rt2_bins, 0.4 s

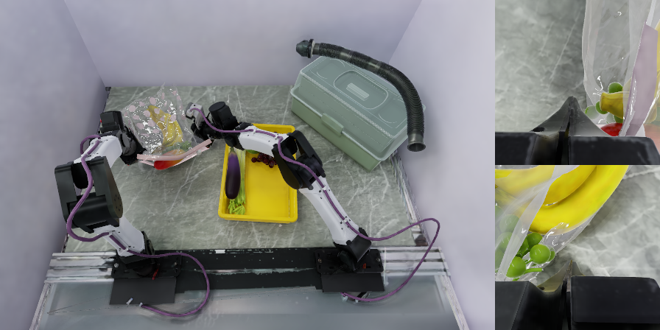R 446 192 35, 28 85 -44, 95 -32 0, 0. L 355 362 59, 51 5 -86, 49 -84 24, 0. Camera -206 22 942, 51 -2 -86, -2 -100 1

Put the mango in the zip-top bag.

0 127 128 128 128 128 128 255 128 128 128 128 129 127 255
